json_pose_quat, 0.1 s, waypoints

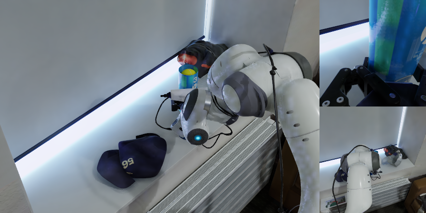R 766 -158 74, 82 -49 -30, -51 -86 3, 75. Camera -168 588 1081, 63 -41 -66, -55 -84 0
{"arm": {"position": [0.766, -0.158, 0.074], "rotation": [0.167, 0.781, -0.204, 0.567], "gripper": 0.075}}

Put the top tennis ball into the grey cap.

{"arm": {"position": [0.736, -0.205, 0.135], "rotation": [0.200, 0.796, -0.225, 0.526], "gripper": 0.035}}
